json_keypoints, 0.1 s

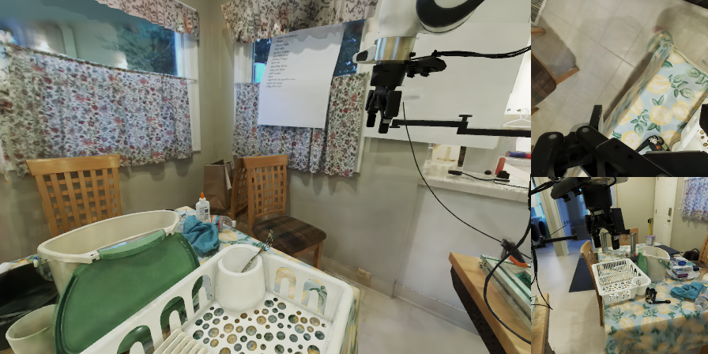R 421 -170 457, 2 -15 -99, -33 93 -14, 88. Camera 456 522 476, 38 -89 -26, -91 -41 4
{"arm": {"points": [418.4, -152.3, 576.2, 439.2, -220.1, 465.3, 403.1, -119.3, 449.7]}}

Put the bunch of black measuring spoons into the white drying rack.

{"arm": {"points": [453.2, -142.1, 552.8, 473.8, -207.1, 440.2, 439.4, -105.4, 427.2]}}
